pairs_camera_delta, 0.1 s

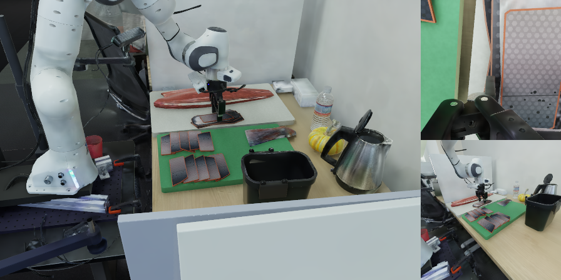R 26 -100 1357, -1 82 57, -27 -55 79, 67. Camera 741, 0 -82 -57

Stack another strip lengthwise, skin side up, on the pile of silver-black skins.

position x=-1 y=-11 z=-15 rotation rx=+0.1 ry=-1.4 rz=-1.0 grip=-1
